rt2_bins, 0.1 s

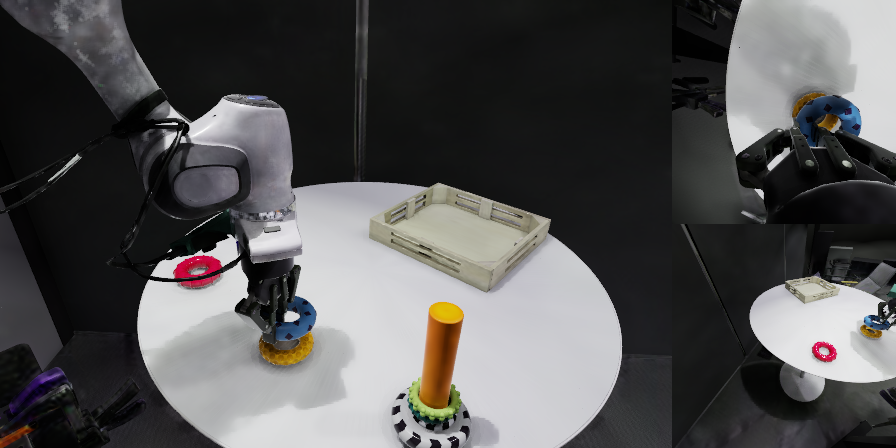R 471 -48 62, -3 -2 -100, 94 33 -4, 21. Camera 187 -481 528, 61 63 -48, 72 -69 -1

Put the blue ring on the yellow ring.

0 128 128 128 128 128 128 255
